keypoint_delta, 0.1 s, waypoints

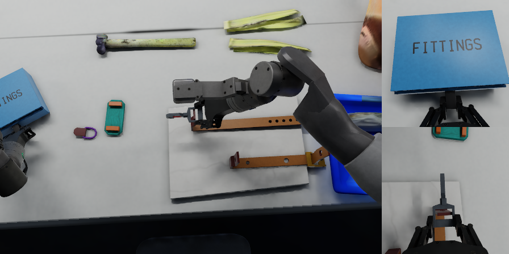R 21 731 248, -50 86 6, -5 -10 99, 35. L -451 821 228, -33 76 56, 86 0 51, 16. Camera 850, 0 96 28, 100 0 0

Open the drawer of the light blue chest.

R501511510502496487503508465 L499500500491500494512500507
